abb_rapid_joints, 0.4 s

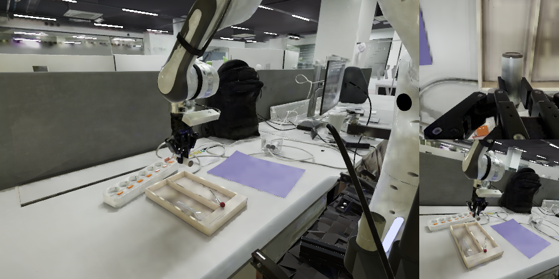R joints 20 29 -10 -119 10 148 -5, 580 99 104, 0 0 -100, -11 99 0, 22. Camera -6 516 407, 70 -65 -31, -68 -73 0
MoveAbsJ [19.7,28.8,-9.7,-119.1,10.1,148.4,-4.5], vmax, fine, tool0;
g_MoveTo 22.0;

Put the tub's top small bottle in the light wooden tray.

MoveAbsJ [19.1,31.7,-8.4,-122.2,11.9,154.3,-5.9], vmax, fine, tool0;
g_MoveTo 0.3;
